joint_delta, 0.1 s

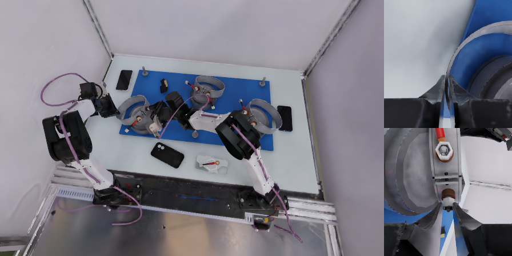R joints 47 128 87 15 -29 -91, 378 191 115, 17 90 -40, 28 34 90, 16. L joints 16 103 63 -18 15 -6, 397 376 55, 57 -11 -81, 24 -92 30, 5. Camera -149 -25 937, 47 3 -88, 3 -100 -1

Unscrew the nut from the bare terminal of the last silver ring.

R502491461526524291484 L494498498499501499495
